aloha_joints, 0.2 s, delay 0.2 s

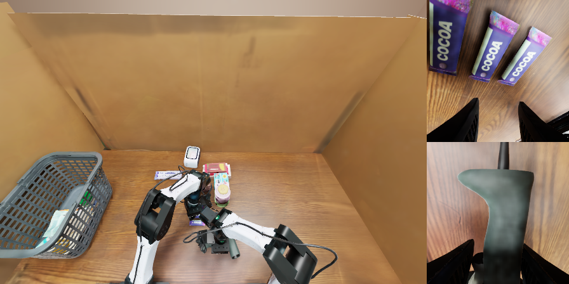R joints 49 95 55 -54 -4 -43, 164 -46 52, -7 3 -100, 100 1 -7, 49. L joints -28 123 92 -76 -3 37, 296 93 57, -22 19 -95, -89 -44 12, 39. Camera -45 -14 913, 71 0 -71, 1 -100 1
[-0.492, 2.155, 1.611, -1.328, -0.056, 0.640, 0.39, 0.851, 1.653, 0.959, -0.934, -0.073, -0.755, 0.50]

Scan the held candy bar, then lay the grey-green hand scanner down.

[-0.489, 2.155, 1.621, -1.334, -0.048, 0.640, 0.39, 0.875, 1.723, 0.948, -0.827, -0.006, -0.865, 0.42]
